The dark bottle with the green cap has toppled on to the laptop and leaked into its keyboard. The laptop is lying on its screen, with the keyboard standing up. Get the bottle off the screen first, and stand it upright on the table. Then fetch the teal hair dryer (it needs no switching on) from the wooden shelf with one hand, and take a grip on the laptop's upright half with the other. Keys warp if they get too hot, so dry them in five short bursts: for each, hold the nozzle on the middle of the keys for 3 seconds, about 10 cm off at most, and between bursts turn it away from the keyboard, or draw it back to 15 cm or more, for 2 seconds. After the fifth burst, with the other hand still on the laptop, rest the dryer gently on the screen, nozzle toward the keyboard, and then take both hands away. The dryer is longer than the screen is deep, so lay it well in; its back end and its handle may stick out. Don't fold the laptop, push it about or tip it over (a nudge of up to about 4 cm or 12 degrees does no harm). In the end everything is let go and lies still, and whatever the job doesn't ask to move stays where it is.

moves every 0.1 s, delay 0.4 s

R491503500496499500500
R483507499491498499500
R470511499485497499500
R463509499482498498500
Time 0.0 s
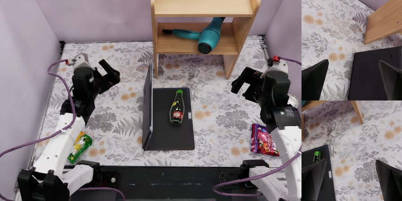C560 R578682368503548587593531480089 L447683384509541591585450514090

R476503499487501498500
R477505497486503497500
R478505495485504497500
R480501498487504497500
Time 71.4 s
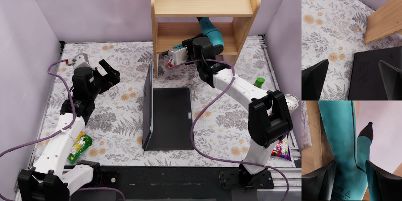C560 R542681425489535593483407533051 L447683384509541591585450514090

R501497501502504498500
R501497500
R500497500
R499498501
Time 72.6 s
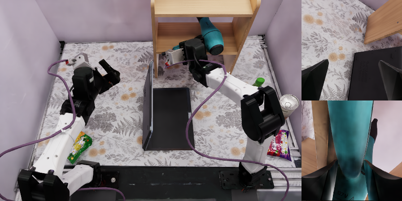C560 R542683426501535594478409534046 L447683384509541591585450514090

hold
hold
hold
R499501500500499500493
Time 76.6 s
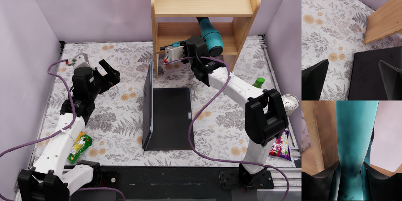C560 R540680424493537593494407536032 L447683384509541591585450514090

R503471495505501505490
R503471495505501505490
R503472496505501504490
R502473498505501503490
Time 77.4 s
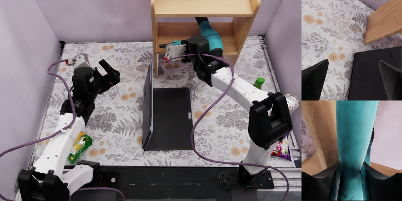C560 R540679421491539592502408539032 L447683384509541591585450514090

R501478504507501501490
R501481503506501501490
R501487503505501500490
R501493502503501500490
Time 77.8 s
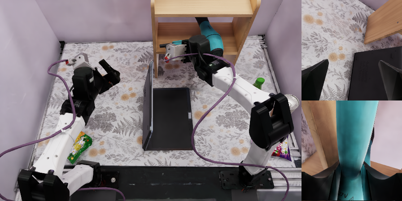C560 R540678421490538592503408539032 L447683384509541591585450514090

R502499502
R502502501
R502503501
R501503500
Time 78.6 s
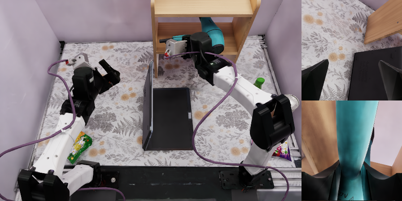C560 R540672421490533594504406533032 L447683384509541591585450514090

R500503500
R499503500
R501500490499498502490 L505498497498501503500
R502497479499496505490 L511497493497502505500
R503494465499494508490 L515494490495502508495
R503494454498492511490 L518491488494502510495
R500497458497492510490 L512493490495501510500
R497504458495490510490 L509497489493500511500
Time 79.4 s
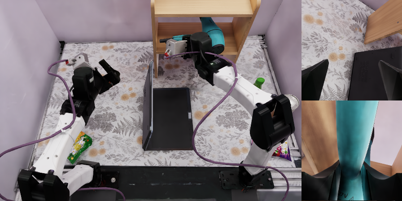C560 R540671421490532594504406533032 L447684383509542590586451515090

R495515457493488509490 L509500487492500513500
R493526456490486508490 L511498487492500513500
R493530453488484506490 L513496486492501514493
R491528453489482506490 L510497485492500514493
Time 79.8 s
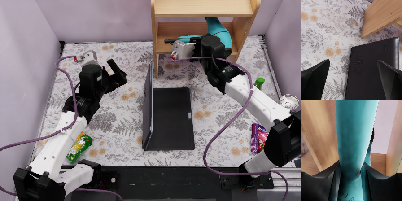C560 R544661409485525596513405527032 L454680380510545589589457512086

R491528452489481506490 L509498485491500514495
R492530451489480505490 L510499484491500515500
R491532451488479505490 L509498484491500515500
R492534452488479504490 L509498484491499515500
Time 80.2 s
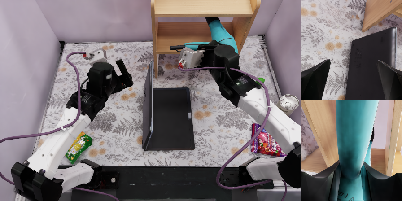C560 R546660397476525594518406529032 L460678377509551586593465510082

R494541454487478504490 L510498482491499515492
R495546455487478503490 L510497482491499516492
R493548463487479502490 L508499483492499514494
R491556469487479501490 L507498483492498515500
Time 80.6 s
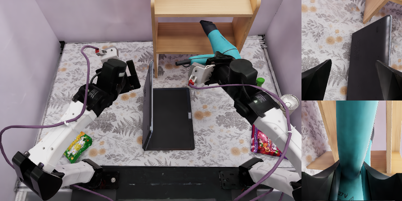C560 R547658379458523588519408533032 L468676373507558581597478507079

R489563474487478500490 L506498482491498515500
R489563479488479499490 L505497483492498514500
R490566483489480498490 L505499484493498514493
R490564486491480499490 L502501483493498515493
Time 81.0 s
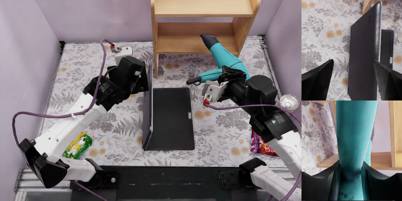C560 R550661368448522583519409537032 L474674369504563578599489504072

R490565487493479499490 L504499484493498515495
R491564487494479500490 L504500486494498514500
R491559487496478501490 L502503488494498513500
R490554486498477502490 L500505489495498513500
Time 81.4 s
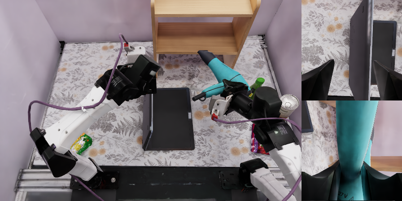C560 R553674362440527575515411544032 L481673365499568573600499502067

R489551485498477502490 L500505491496498511500
R487547484498477503490 L499505493497498510500
R485542483498478503490 L497505495498498509500
R485538483497479504490 L496504497499497508500
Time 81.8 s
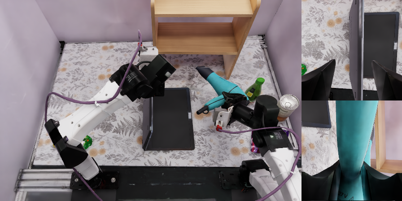C560 R557693359434533568509414550032 L487673362494573569600509499065

R484531483497482505490 L495502498500497506500
R484528483496483506490 L495502499500497505500
R484528483495484507490 L495502499501498505500
R484528483494484507490 L495503500501498505500
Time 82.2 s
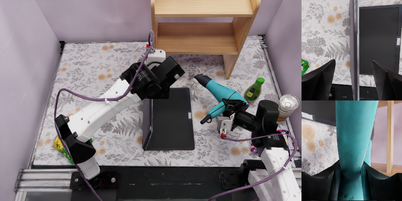C560 R559703358430534562501413549032 L489675361491574566599514498065

R485529482492485508490 L496503500501498505500
R484528481492486508490 L496505501501498505500
R484526480492486509490 L497505501501498505500
R483527479492486509490 L497505501501498505500
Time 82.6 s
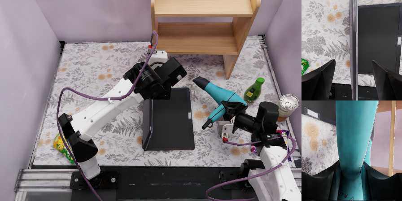C560 R559706358427534560497412547032 L490675360490575566599515498065

R483525479491487510490 L497505501501498505500
R483522479491487510490 L496504501501498505500
R482519479491488511490 L495503502501498504500
R481517480491488511490 L495502501501498504500
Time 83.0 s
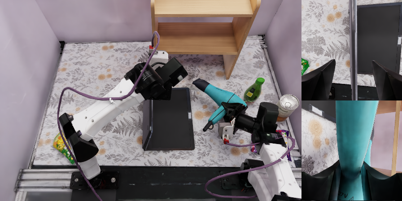C560 R560709358426535558494412546032 L491676360490575566599515498065

R481517480490488511490 L495502501502498504500
R481517480490488511490 L495502501501498504500
R482515480491489511490 L496502500501498503500
R484508482494491510490 L496503499
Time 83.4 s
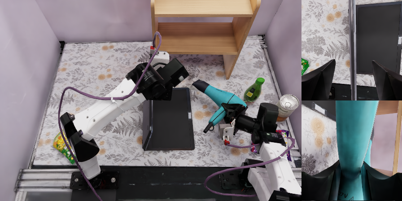C560 R560710358426535558493411546032 L491676360489575565599516498065

R486500486497492509490 L496502499
R488495490498493507490 L497501498
R491493493499494506490 L498501498
R493495495499496505490 L498501498
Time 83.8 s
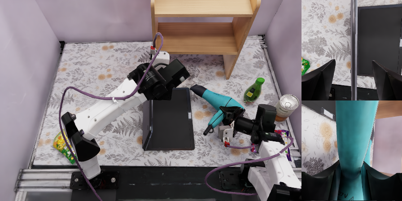C560 R558716355423536552494414551032 L490677361487573567598518500065

R496496497499497503490
R498497499
R499498500
R500498501 L501498500
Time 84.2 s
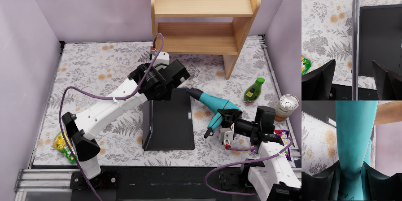C560 R556715353419533548496415552032 L490677361486573566598519500065

R501498502 L500498500
R501497502 L501498500
R501497503 L501498500
R501497503 L501498500
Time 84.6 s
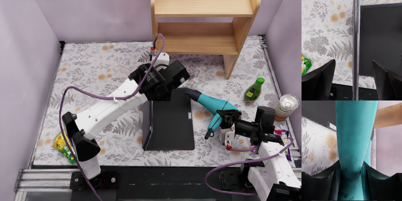C560 R555715352417532546497415553032 L489678361485574566598520500065

R501497503 L500498500
R501498502 L500498500
hold
hold
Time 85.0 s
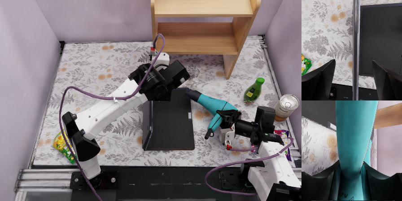C560 R555715352417532546497416554032 L489678361485574566598520500065

hold
hold
hold
L499505502500500500494
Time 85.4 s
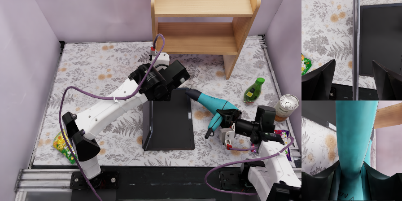C560 R555714353417532546497415553032 L489678361485574566598520500065

L498512504500500500494
L497521507500500500492
L497525509500501499495
L499522511
L499518513501500497494
L501514513501500497495
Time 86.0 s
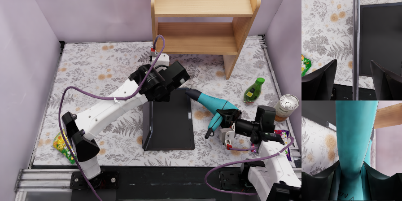C560 R555714353417532546497415553032 L489679360485574566598520500059

L501512510501500497500
L501512508
L499510507
L499509507500501498495
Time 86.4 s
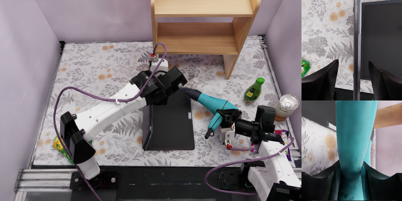C560 R555714353417532546497415553032 L488686362484574566598522500052

L498509508499501498495
L498510507
L499507506499500498491
L499505504499500498491
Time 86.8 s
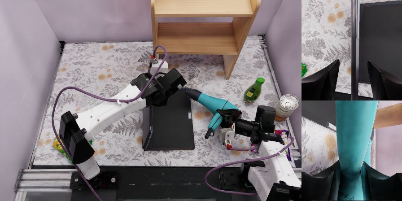C560 R555714353417532546497415553032 L488690363485573566598521500050

L500503503499500498493
L499503502
L499503502
L498503502
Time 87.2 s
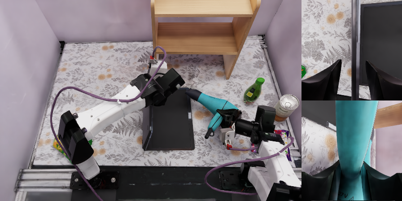C560 R555714353417532546497415553032 L488692364485573567598520500038

L498503502499500499488
L499502501500500499488
L500500501500501500491
hold
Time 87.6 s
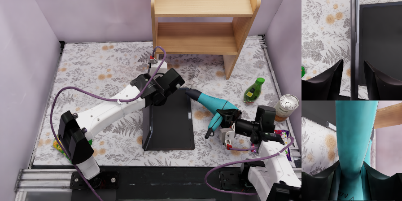C560 R555714353417532546497415553032 L488692365485573566598520500037

hold
hold
L500499500500500500489
L500500500500500500489
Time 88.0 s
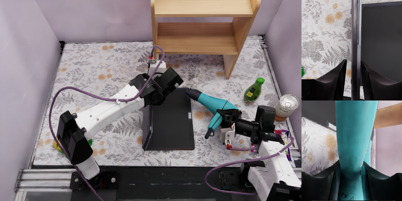C560 R555714353417532546497415553032 L487693365486574566598519499025

L500500500500500500492
hold
hold
hold
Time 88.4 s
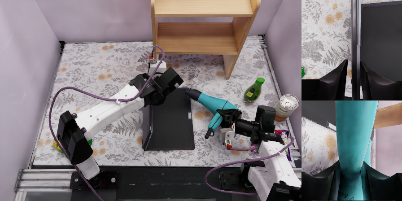C560 R555714353417532546497415553032 L488693365487574566598519499015

L499499500500499501486
L499499500500499501486
L498499500500499501489
L498499500500499501489
L498499500500499501489
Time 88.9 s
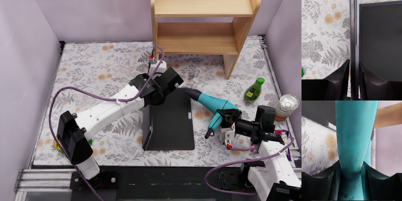C560 R555714353417532546497415553032 L488693365487574566598518498013

hold
hold
hold
hold
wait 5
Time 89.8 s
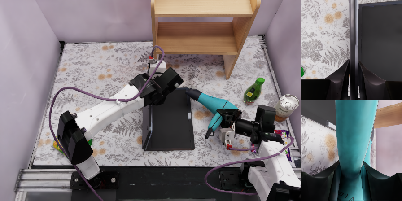C560 R555714353417532546497415553032 L488693365486574565598519499013

R492500496500497500490
R484500492500493500490
R470500483500486500490
R458500475500480501490
R453500468499476501490
R454501465499476501490
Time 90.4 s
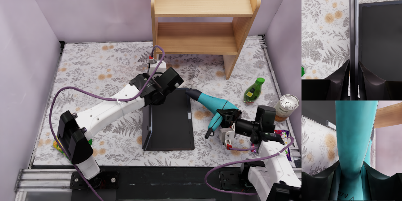C560 R555714353417532546496415552032 L488693365486575565598519499013

R463502468498480501490
R470501472498483501490
R483501482498490501490
R491501489498495501490
